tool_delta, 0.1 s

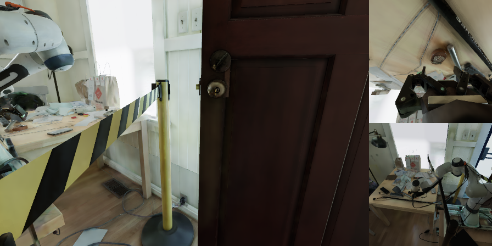R -959 266 993, 1 86 50, -100 -1 3, 87. Camera 325, 0 28 96, 100 1 0

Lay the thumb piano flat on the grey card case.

R502496498501500500501
